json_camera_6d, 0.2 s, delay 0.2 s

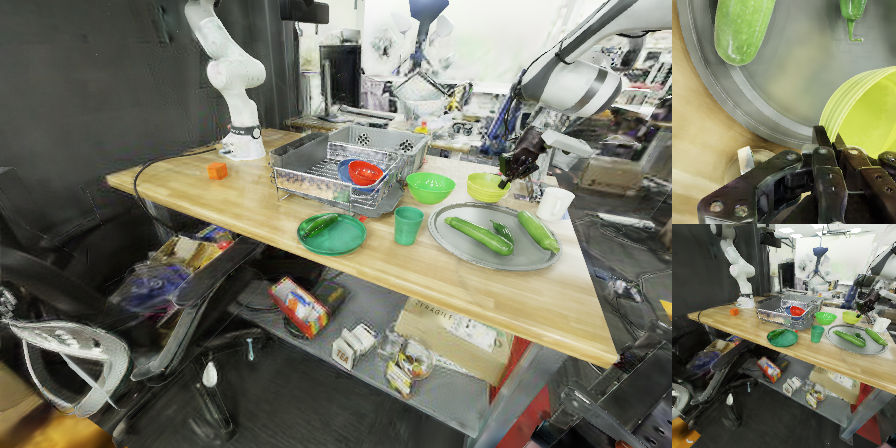R 502 -117 834, -30 81 51, -94 -16 -30, 4. Camera 443, 2 -84 -54
{"arm": {"position": [0.502, -0.117, 0.834], "rotation": [0.157, 0.568, -0.808, -0.941, -0.163, -0.297], "gripper": 0.004}}

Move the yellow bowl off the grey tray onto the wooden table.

{"arm": {"position": [0.504, -0.120, 0.812], "rotation": [0.157, 0.534, -0.831, -0.945, -0.164, -0.284], "gripper": 0.001}}
